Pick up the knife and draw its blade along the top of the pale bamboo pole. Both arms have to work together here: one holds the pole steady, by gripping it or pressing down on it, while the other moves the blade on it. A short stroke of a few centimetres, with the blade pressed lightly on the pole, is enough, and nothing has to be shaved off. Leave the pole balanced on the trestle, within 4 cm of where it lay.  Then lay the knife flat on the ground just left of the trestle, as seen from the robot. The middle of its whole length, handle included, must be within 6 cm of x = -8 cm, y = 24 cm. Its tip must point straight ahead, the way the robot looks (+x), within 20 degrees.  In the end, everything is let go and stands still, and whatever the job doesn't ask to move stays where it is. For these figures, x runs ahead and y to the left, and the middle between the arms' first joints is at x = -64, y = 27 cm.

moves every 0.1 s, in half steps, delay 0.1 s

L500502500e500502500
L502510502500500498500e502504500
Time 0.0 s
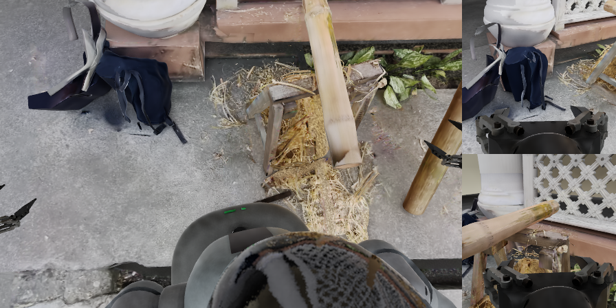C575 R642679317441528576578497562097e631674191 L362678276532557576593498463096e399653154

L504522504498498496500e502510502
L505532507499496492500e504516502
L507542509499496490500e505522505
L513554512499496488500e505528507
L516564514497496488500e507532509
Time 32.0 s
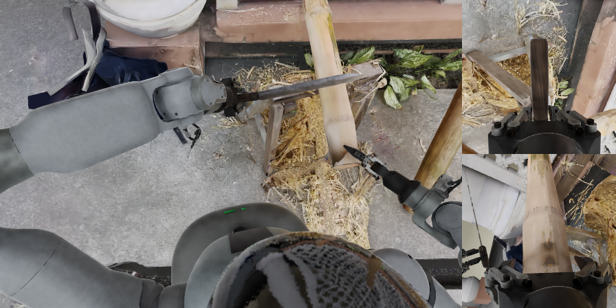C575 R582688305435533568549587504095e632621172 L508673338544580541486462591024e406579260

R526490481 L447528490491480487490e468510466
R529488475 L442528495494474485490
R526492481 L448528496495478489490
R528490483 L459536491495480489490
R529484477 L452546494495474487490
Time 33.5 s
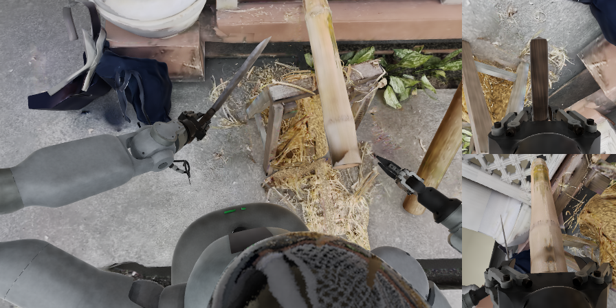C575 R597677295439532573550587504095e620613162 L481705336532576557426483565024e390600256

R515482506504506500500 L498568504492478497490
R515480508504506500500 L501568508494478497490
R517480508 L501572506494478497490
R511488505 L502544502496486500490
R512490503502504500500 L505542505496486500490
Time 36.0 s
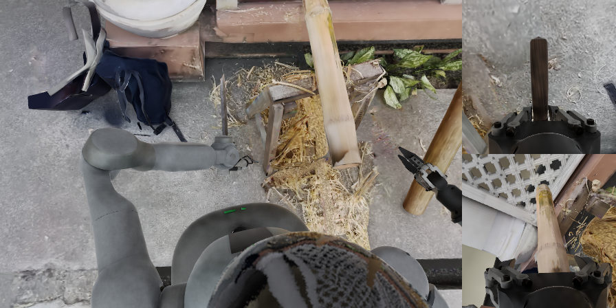C575 R605668298447527581550587504095e616612159 L494780337500592539400500501024e427653289

L518558502492488499490e529558491
L525572497490486499490e540572487
L510546501494490499490
L509542505494492501490
L518556500490490501490
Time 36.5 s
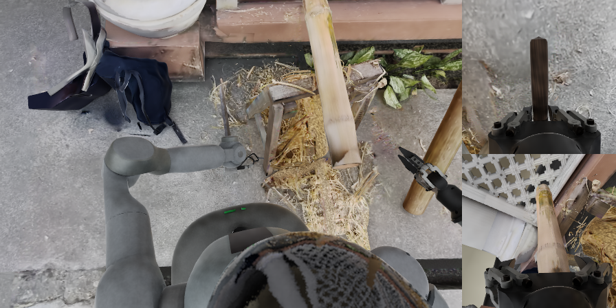C575 R605668298447527581550587504095e616612159 L498792337498594534400500493024e434664287

L525570493488490499490e546562481
L508546499494494499490e524548481
L497538506
L499540506
L498542500
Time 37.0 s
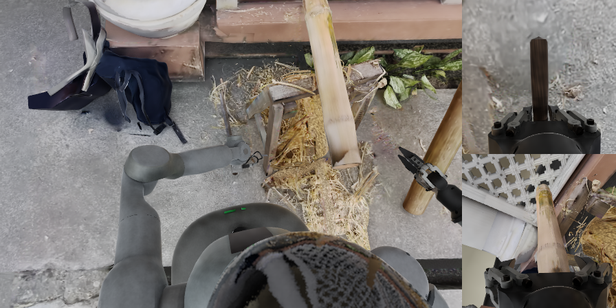C575 R605668298447527581550587504095e616612159 L502804336497596528401501488024e441674284

L494536499
L494528501e508530481
L496522500e504530480
L496518496
L494514501
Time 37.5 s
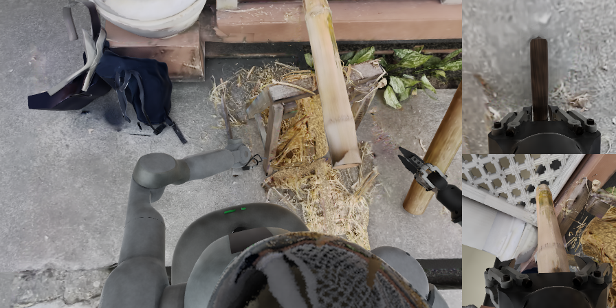C575 R605668298447527581550587504095e616612159 L501812336497596528401500488024e445680281

L500514502
L502514500
L500514498e506522485
L498512496490500499490e508518487
L497510494478498497490
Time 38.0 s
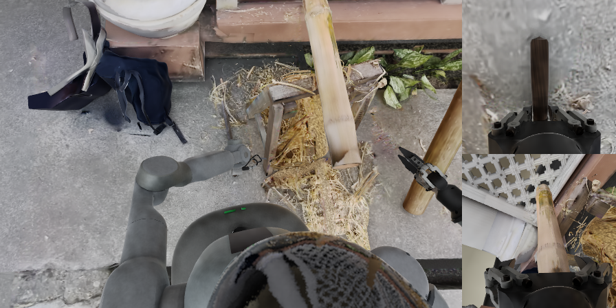C575 R605668298447527581550587504095e616612159 L502815335498597525401501488024e446682279

L495500507488498499490
L495500509
L496502500
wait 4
L498502500500500500524
L500500500500500500524
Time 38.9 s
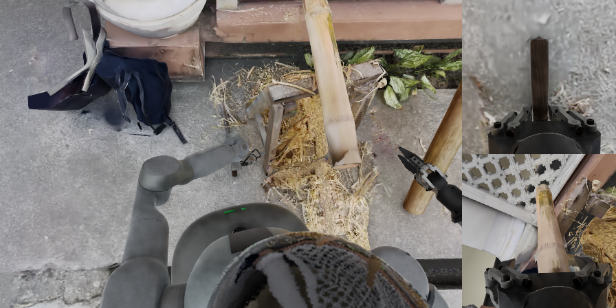C575 R605668298447527581550587504095e616612159 L502815336498598520401501487025e448683279

L500500500500500500521
L498500500500500500507
L498500500
hold
hold
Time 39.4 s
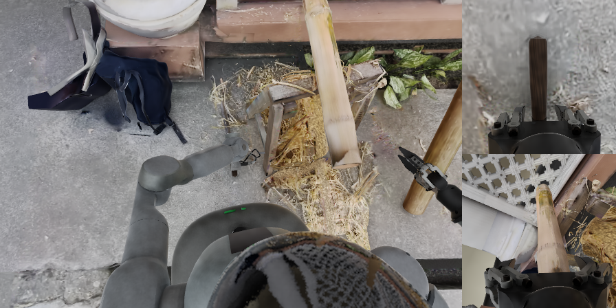C575 R605668298447527581550587504095e616612159 L501815336498598520401501487047e446682280

hold
L503468492
L504434486
L502406486
L498398482
L493394477
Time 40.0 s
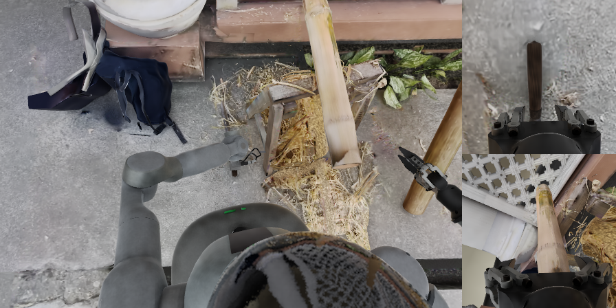C575 R605668298447527581550587504095e616612159 L499800333497598520401500487047e437676281

L491390477
L500432486
L507476495
L503500494
hold
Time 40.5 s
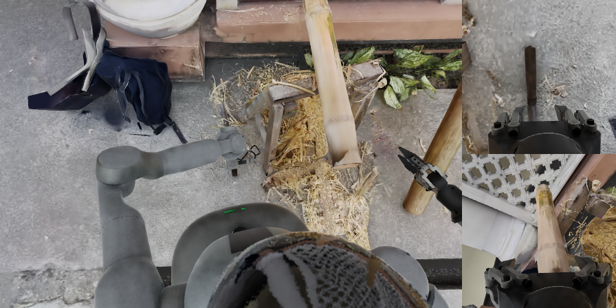C575 R605668298447527581550587504095e616612159 L498786331498598520401501488047e427669282

hold
hold
hold
hold
hold
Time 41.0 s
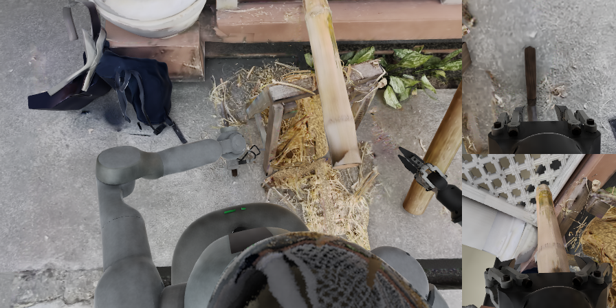C575 R605668298447527581550587504095e616612159 L498786331498598520401501487047e427669282

hold
hold
hold
hold
hold
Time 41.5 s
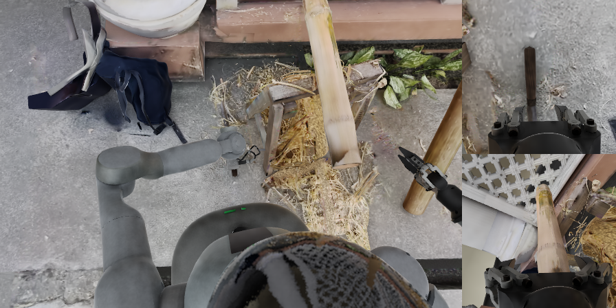C575 R605668298447527581550587504095e616612159 L498786330498598520401501487047e427669282

hold
hold
hold
hold
hold
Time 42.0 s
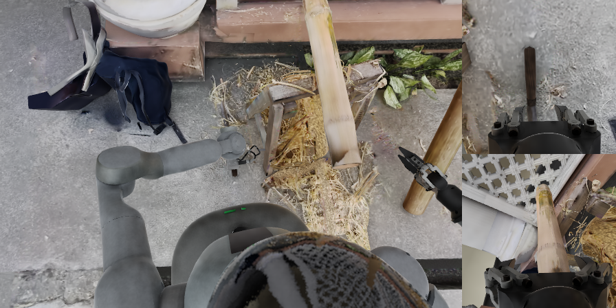C575 R605668298447527581550587504095e616612159 L498786330498598520401501487047e427669282

done
